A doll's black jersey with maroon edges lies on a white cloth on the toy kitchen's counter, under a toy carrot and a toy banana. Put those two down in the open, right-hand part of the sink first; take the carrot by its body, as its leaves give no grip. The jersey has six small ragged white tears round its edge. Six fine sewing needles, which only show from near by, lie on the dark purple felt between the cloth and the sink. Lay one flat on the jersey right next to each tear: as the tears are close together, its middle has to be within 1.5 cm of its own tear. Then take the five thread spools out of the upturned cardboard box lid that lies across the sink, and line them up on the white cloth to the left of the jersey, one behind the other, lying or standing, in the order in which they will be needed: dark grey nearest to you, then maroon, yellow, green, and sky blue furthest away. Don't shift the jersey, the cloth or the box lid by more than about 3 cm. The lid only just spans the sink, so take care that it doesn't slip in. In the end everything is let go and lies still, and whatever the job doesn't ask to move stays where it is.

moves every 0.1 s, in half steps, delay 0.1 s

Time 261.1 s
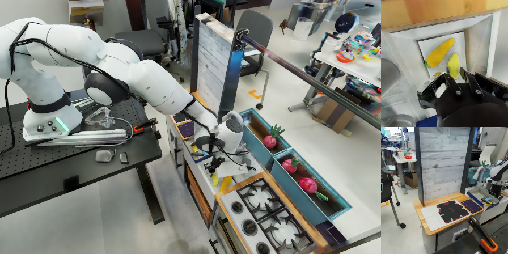C548 R531724371488599498404488474035e446585380

R507510499
R504508499
R504506499
R504504499
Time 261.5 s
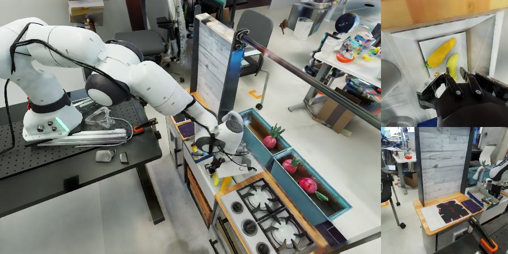C548 R532725371488599497404488474036e446587380

R503502500
hold
hold
R500474500
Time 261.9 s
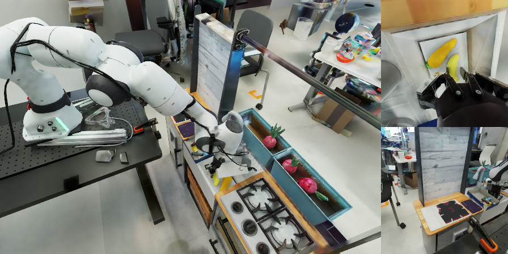C548 R532726371489599497404489474036e446587381

R500448500
R497414500
R492386500
R483360500
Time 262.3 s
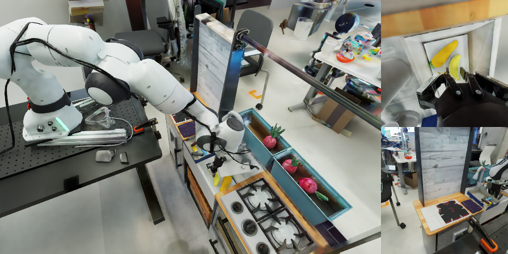C548 R535721371491600497404491473036e446584381

R472344500
R448336507501518504500
R425332518500534506500
R378374545499552504481
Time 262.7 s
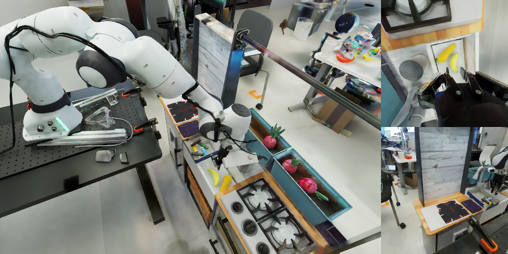C548 R538703371493600497403493476036e446568380

R340414566496562501481
R313454584496570501485
R300474594494576500495
R312476608494580500500
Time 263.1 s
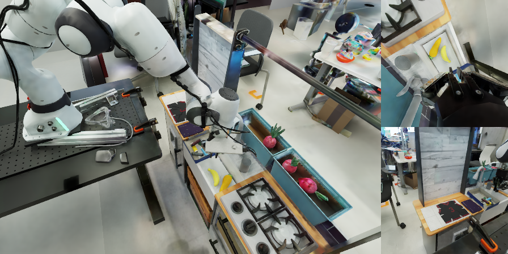C548 R524693379494600499400494506017e443548383

R326472620496582499500
R344466630494584497500
R355466635494584497500
R375466641497584497500
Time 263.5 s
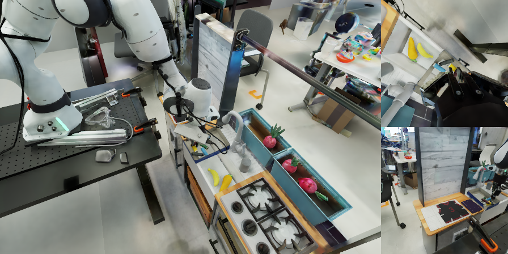C548 R505694397496600500411497546017e439537395

R393470648497582497500
R419474651497580497500
R437480653497576497500
R460516622499568499500
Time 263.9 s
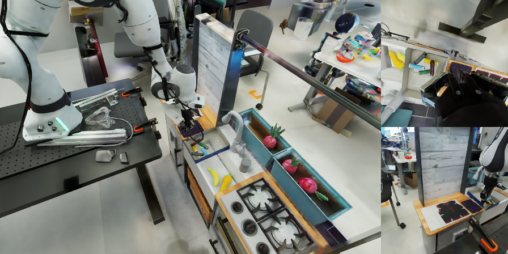C548 R494693421498600500437499578017e436533411

R473552589499562499500
R486568542500546500500
R494576511500532500500
R497562497499518501500
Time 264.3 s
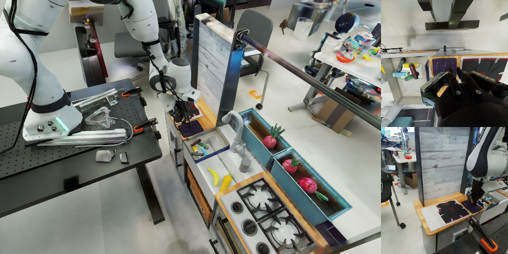C548 R491698435500600500461500592017e435536423

R497544497500510503500
R493534504500506503500
R490528507
R489520508
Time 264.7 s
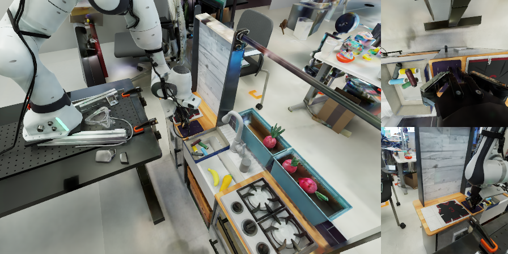C548 R492705434501600499465501594017e438543425

R486516508
R486516508
R486516508
R486516508
R486516508
R486516508
R486516508
R490510507
R493504504
R493504504501504501483
R493504504501504501483
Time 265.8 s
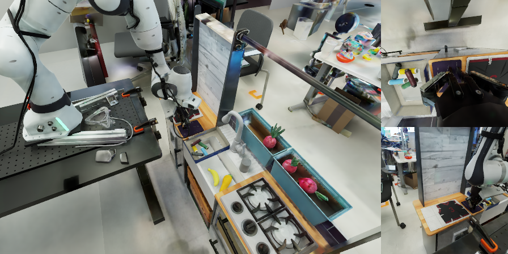C548 R492705434501600499465501594015e438543425

R492506503503504503486
R486506503
R484506504
R483506506
